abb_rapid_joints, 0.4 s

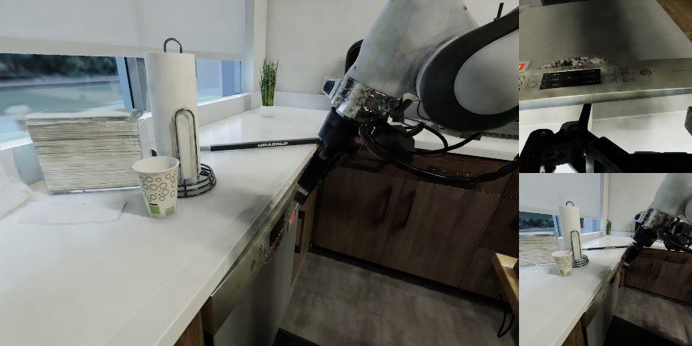R joints 0 -2 5 -146 0 165 7, 540 44 80, 36 2 -93, 4 100 4, 85. Camera 416 469 309, 44 -80 -40, -87 -49 3
MoveAbsJ [-0.2,-2.2,5.2,-146.3,0.1,164.9,7.0], vmax, fine, tool0;
g_MoveTo 84.5;

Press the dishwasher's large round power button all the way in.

MoveAbsJ [1.3,4.0,2.7,-155.1,1.4,192.1,2.0], vmax, fine, tool0;
